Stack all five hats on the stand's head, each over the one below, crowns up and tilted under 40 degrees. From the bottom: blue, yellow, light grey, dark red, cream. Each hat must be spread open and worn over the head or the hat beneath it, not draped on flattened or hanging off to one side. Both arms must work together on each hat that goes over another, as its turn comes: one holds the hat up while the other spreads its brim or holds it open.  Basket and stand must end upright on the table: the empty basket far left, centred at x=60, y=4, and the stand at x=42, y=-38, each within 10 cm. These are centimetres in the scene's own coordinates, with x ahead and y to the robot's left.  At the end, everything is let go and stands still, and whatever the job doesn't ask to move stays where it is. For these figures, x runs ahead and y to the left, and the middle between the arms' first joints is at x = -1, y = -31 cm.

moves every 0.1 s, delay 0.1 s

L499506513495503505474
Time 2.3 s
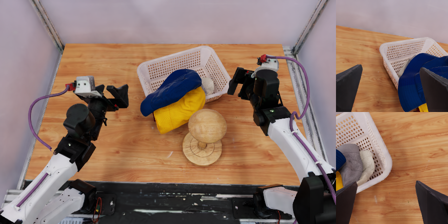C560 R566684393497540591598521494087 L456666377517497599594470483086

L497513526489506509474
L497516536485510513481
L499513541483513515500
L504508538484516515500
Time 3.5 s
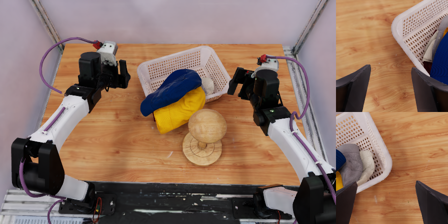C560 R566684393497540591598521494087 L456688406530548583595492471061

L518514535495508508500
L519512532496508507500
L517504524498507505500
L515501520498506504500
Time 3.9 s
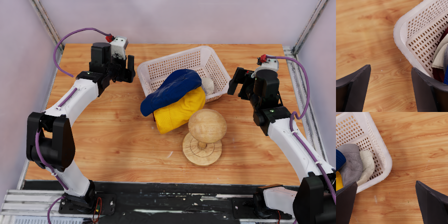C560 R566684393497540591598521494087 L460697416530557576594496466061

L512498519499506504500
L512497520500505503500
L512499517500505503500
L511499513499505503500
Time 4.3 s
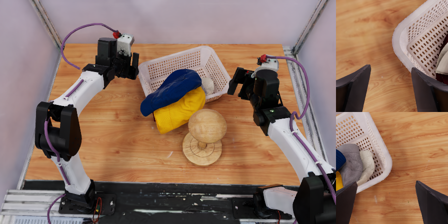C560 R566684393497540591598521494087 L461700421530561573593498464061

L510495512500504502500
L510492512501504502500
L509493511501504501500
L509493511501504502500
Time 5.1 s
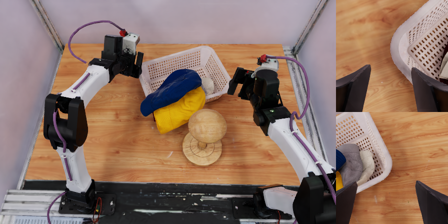C560 R566684393497540591598521494087 L463704424530565570592499461061

L506487506503502500500
L506487506504502500500
L506487506503502500500
L506489505503502500500
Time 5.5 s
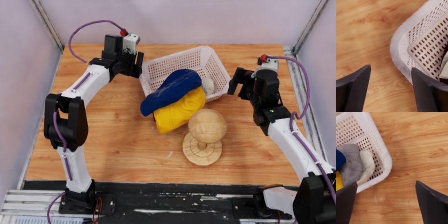C560 R566684393497540591598521494087 L464703425530565570592499461061

L504492504
L502498501
hold
hold
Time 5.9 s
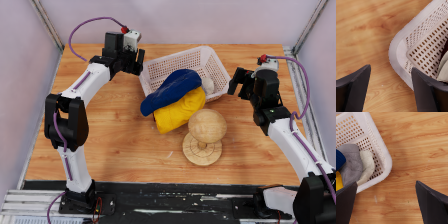C560 R566684393497540591598521494087 L465701426531563571591500460061

hold
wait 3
L502509504
L504517508
L504516508
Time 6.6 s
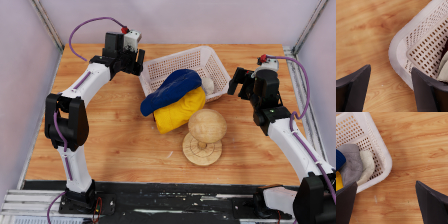C560 R566684393497540591598521494087 L465703426531564570591500460061

L505517510
L505511511503500499500
L506508512504500498500
L505506510504500499500
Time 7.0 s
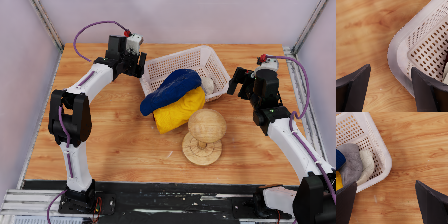C560 R566684393497540591598521494087 L466709428531566569591500459061

L504506509503500499500
L504505508503500499500
L503505508503500499500
L503506508
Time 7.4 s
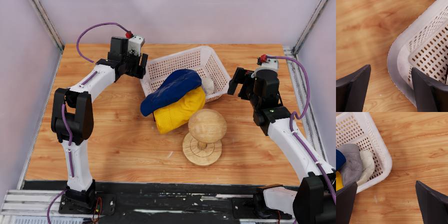C560 R566684393497540591598521494087 L467712429531565569591500459061

L503506508
L503507508
L502505506
L501504505501499500460
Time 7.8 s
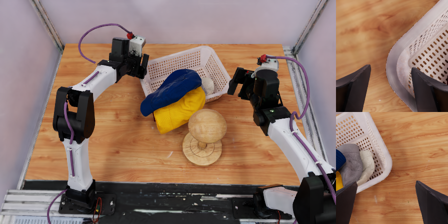C560 R566684393497540591598521494087 L468713431532564570591500458061

L499502503501499500460
L497501503501498500460
L493502503501498501476
L493503503501498501477
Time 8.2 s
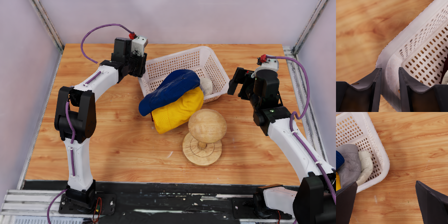C560 R566684393497540591598521494087 L470713431533563570591499458022

L494503502501499502480
L494503502501499502480
L494503502501499502480
L494503502
L495503501
L495503501
L495503501
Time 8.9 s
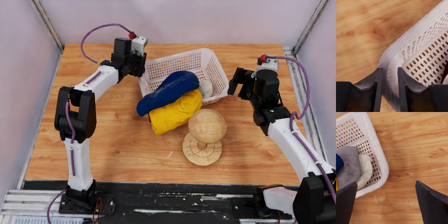C560 R566684393497540591598521494087 L470713431533563570591499458020

L496503500
L496503499
L497503498
L497504498
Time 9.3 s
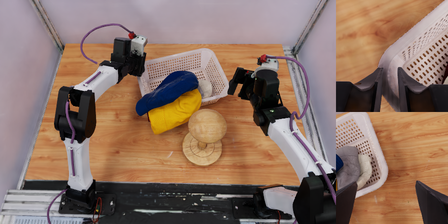C560 R566684393497540591598521494087 L469713432533562571591500458020

L497504497
L498504497
L498504497
L498504497
L498504497
L490504495498497500490
L482504493498494500490
L472504490498491500490
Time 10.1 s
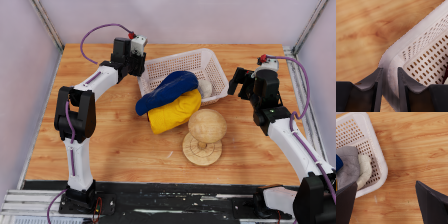C560 R566684393497540591598521494087 L469713432533561572591500458020

L462504488497488501490
L454505485496485501490
L450505482495482501490
L462505485495486500490
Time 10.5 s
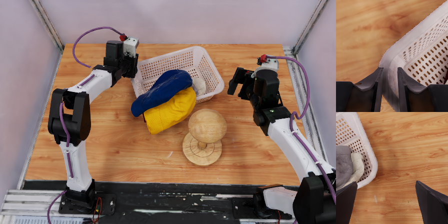C560 R566684393497540591598521494087 L458713430525560576595501468020

L462506483495485499490
L462506482495484499490
L467506481495485498490
L461506479495483499490
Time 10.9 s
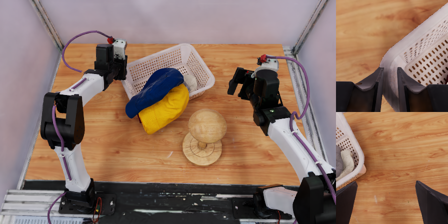C560 R566684393497540591598521494087 L449713428517560578597502478019

L458507478495482498490
L464507480495483498490
L460507478495482498490
L459508477495480498490
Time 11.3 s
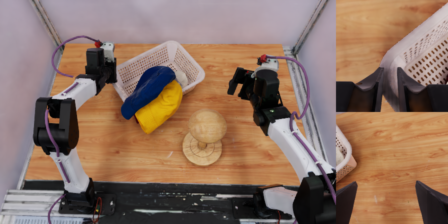C560 R566684393497540591598521494087 L438713424507560580600501491019

L465508477495482498490
L460508475495480498490
L458508474495478498490
L464509475495480498490
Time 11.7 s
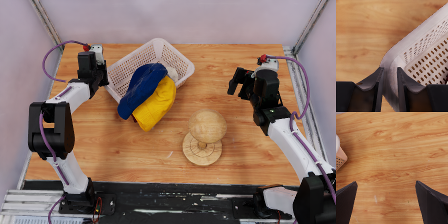C560 R566684393497540591598521494087 L427712419494559580600501506018

L460509473495478498490
L459510471495477498490
L464510473495479498490
L460510470494476498490
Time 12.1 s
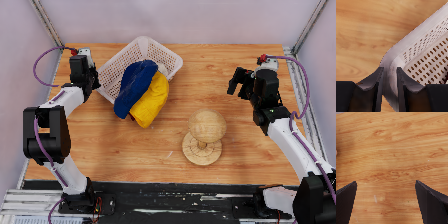C560 R566684393497540591598521494087 L418712415484559579598500520018

L458511468494474498490
L465511470494477497490
L464512467494476498490
L466512468494477498490
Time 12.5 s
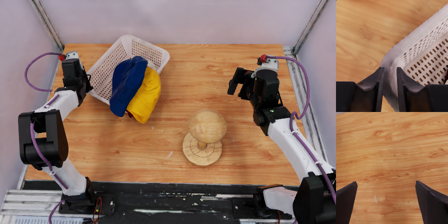C560 R566684393497540591598521494087 L407712410470559575593499538018

L469512468494477498490
L474512471494480498490
L477513472494481498490
L480513474494483498490
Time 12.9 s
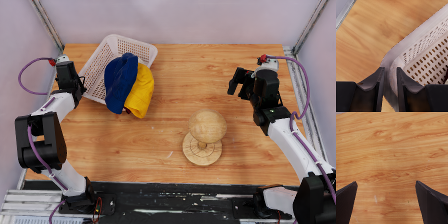C560 R566684393497540591598521494087 L401712406461559571587499549017

L482513474494484498490
L483513475493485498490
L484513476493485498490
L484513476493486498490
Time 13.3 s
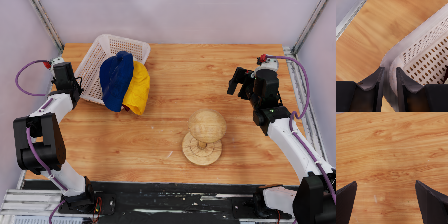C560 R566684393497540591598521494087 L398712404456558568583498556017

L485513476493486498490
L485513476493486498490
L487513477493487498490
L490513478493489498490
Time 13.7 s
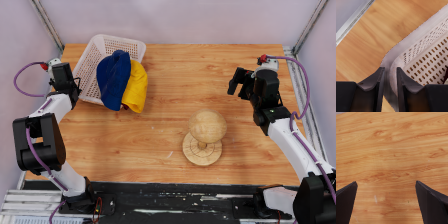C560 R566684393497540591598521494087 L395712402452558566580498560017

L492513479493491498490
L493513480493491498490
L494513481493492498490
L495513481493492498490
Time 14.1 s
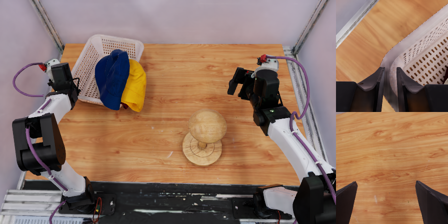C560 R566684393497540591598521494087 L394712402451558565579498561017

L495512482493493499490
L496512484494494499490
L498512486494496499490
L499512487494497499490
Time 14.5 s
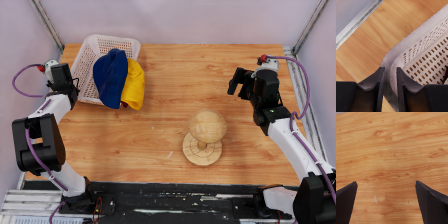C560 R566684393497540591598521494087 L393712401448558563576497565017

L500512488494498499490
L501512490494499499490
L501512490494499499490
L501512490494500499490
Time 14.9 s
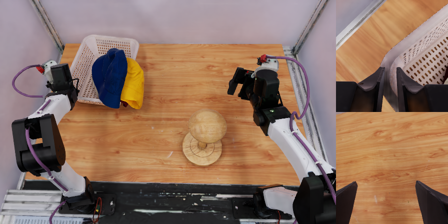C560 R566684393497540591598521494087 L393712400447558562575497566017

L501512490494500499490
L501512490494500499490
L501511490494500499490
L502512490494500499490
L502511491494500499490
L502512491494500499490
L502512491494500499490
L502511491494500499490
R498490494501500508460 L502511491494500499529
R496481488502501515460 L502512491494500499529
R495474485502501520460 L504497489494500498527
R496469484503502521472 L513478494497504497500
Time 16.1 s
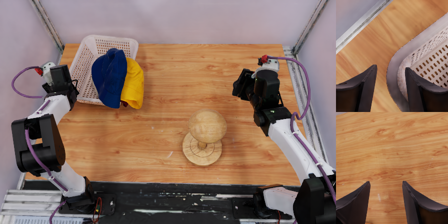C560 R565683392494541591596527494046 L391713398444559558572500569044

R497471485503502521476 L517464493497505497500
R497479490502501515487 L516464498500505497500
R497477490502501516500 L521452504506507496500
R497475490502501517500 L526439511513508495500
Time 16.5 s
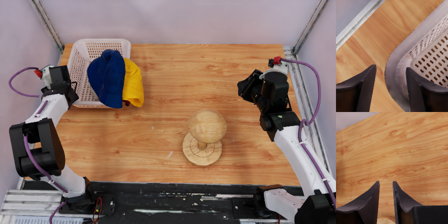C560 R564677388489537592590543493020 L392713389445568548571508570045

R497472488503501518500 L530430515517509494500
R498473492503501514500 L526433523520508494460
R497471491504501514500 L536435525523510491460
R497471491504501515500 L544439523525512487467
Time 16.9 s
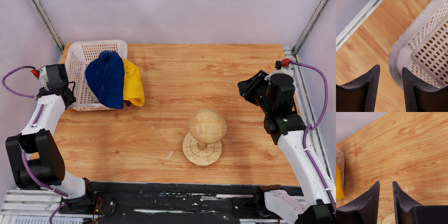C560 R563673384485535592582556492020 L395706383448571547572508569002

R498473493504501513500 L539444523524511489500
R499470492505501514500 L544440523526512487500
R498469491504501515500 L548443520526513485500
R498467489504502517500 L556444516526515482500
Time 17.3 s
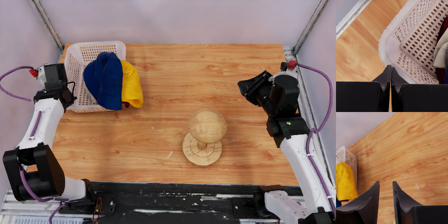C560 R562669382482533593575565492020 L401700380453572552574500567000

R498470491504501513500 L548448519525513485500
R498468490505501514500 L550449515525513484500
R498467490504501515500 L553452513523514483500
R498465488504502518500 L559450508524515481500
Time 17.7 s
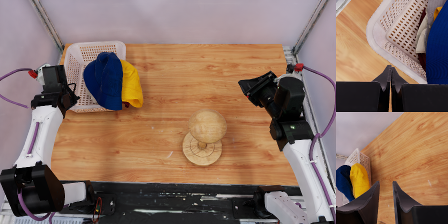C560 R561664379479529593565576491020 L410693377464571560577486562000

R497463487505502519500 L562444506525516479500
R498469490505501514500 L551449511524514483500
R499469490504501515500 L551450509523514482500
R499470490504501515500 L554451508522515482500
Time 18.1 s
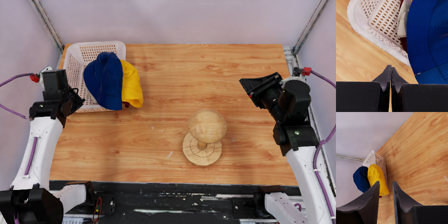C560 R560658376476524594554584492020 L418687373474569568578473557000

R498467488504502518500 L561448503523516480500
R498470490504501514500 L552449507523514483500
R498468489505501515500 L553449504522514481500
R498468489504501516500 L554451502521515480500
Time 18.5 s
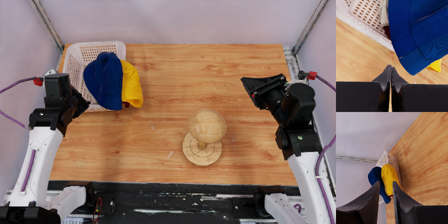C560 R560653373475519595540591492020 L428682369486565574578461550000

R498467488504501517500 L559451499520516479500
R497463485505502519500 L563454494519518478500
R497460484505502521500 L565458491516519476500
R497463485505502519500 L559463492514518478500
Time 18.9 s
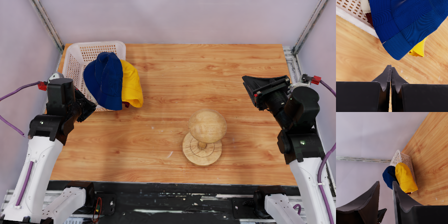C560 R559647370474513595524597493020 L439679365500563578576450541000

R497463485505501520500 L559470490511519477500
R496463485504501520500 L560474488509520477500
R498465486504502519500 L558475488508519477500
R499471490504502513500 L560475486507520476500
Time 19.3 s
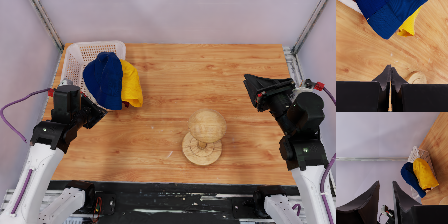C560 R557640366471507596507600495020 L449683359514566574573442537000

R502478494503503508500 L561475485506521475500
R504484498503503504500 L558475486507520476500
R504486499503503503500 L560474484507521475500
R503488499502502502500 L561473483507521474500
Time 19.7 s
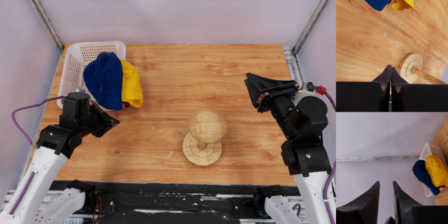C560 R557637364472503596500600497020 L459689352529570566570438536000

R503488499503502501500 L559469486508520474500
R502488499503502500500 L561468486507520473500
R502491499 L563468485507520471500
R501495499 L561467486508519472500
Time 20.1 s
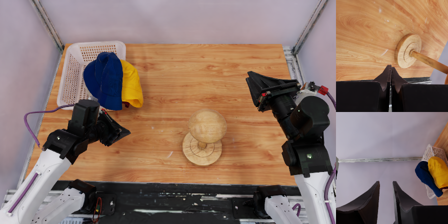C560 R558634364473501596499600498020 L468694345543571556566433534000

L562467484507520471500
L562464483507520469500
L560462485507519470500
L561465482506519470500
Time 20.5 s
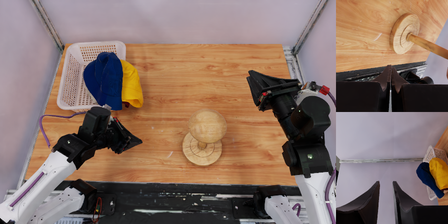C560 R558634364474501597499600499020 L477699339555569547562428533000

L563464482505519469500
L561463482506519469500
L561467484506517471500
L562467486507515472500
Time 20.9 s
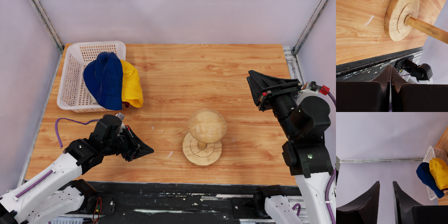C560 R558634364474501597499600499020 L488705333567565536556424533000

L562467487508514473500
L563468491509510474500
L563470496511507475500
L564472498512505476500
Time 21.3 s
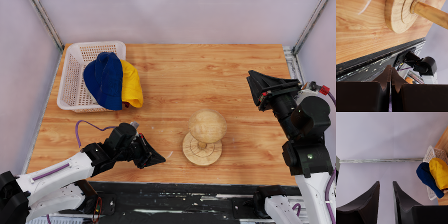C560 R558634364474501597499600499020 L497712328571564529556423532000

L554463501512505476500
L556461503512504476500
L559461503511503475500
L566469499510504476500
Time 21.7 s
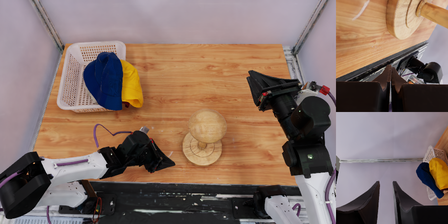C560 R558633364474501597499600499020 L505720328571563531555423531000

L558464497509505477500
L562457503510503474500
L556444506511503473500
L552441504510504473500
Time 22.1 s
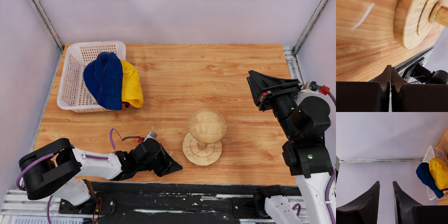C560 R558633364474501597500600499020 L513729327569564533556423531000

L546436502509505474500
L544433502508506474500
L542437499507507475500
L542438498507508476500
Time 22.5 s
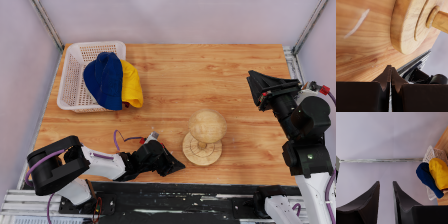C560 R558633364474501597500600499020 L514729328570562536554422531000

L552448500508506476500
L553463502507503479500
L543478503505501484500
L533490506504498488500
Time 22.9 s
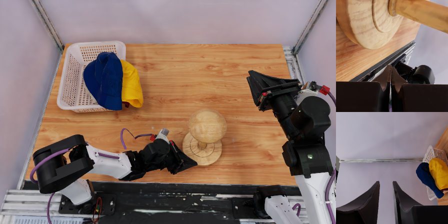C560 R558633364474501597500600499020 L526720328579550535544414525000

L528487511505496489500
L531483513506496488500
L529484512505496488500
L524485511505496489500
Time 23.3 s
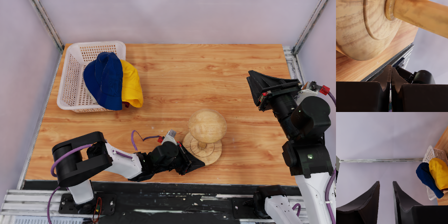C560 R558633364474501597500600499020 L533723329579548537541413525000

L520486509504497490500
L518485508504497491500
L518484508504498491500
L518485507504498491500
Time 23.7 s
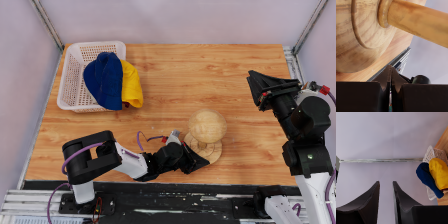C560 R558633364474501597500600499020 L537723331579546540538411525000

L517487507504498491500
L514488506504498492500
L511487504504499492500
L509485504503499492500
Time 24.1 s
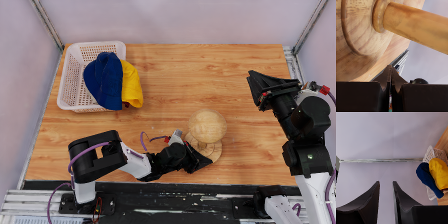C560 R558633364474501597500600499020 L539724331579545542537411525000

L509484503503500492500
L508485503503500493500
L508486503503500493500
L508486503503500494500
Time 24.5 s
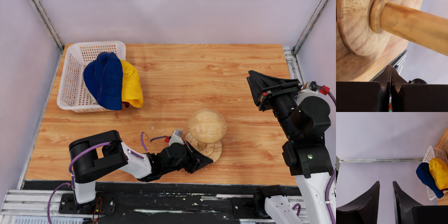C560 R558633364474501597500600499020 L540723332580543542535410525000

L506489502502500495500
L504492501502500497500
L502496500
hold
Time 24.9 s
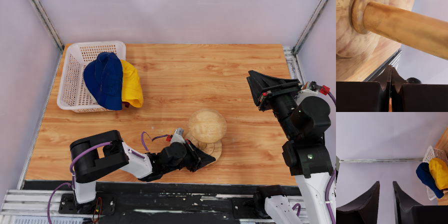C560 R558633364474501597500600499020 L541720332582538543531408523000

hold
hold
L499502500
L499502500
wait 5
L499503509501495501500
L499503519502490501500
